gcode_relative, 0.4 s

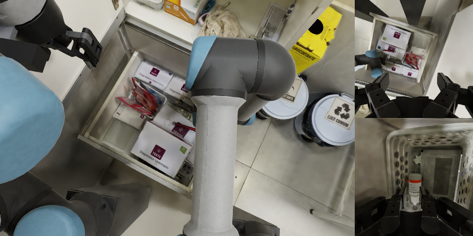R 478 -125 -372, -8 -33 -94, 30 89 -34, 24. L 327 229 341, 0 0 -100, 2 100 0, 79. Camera 151 2 758, 23 4 -97, 17 -99 0

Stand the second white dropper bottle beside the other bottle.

T1 G91 G1 X0.0 Y-0.2 Z-7.9 A-0.2 B0.4 C0.0 S23.5
T2 G91 G1 X0.0 Y0.0 Z0.0 A0.0 B0.0 C0.0 S79.8
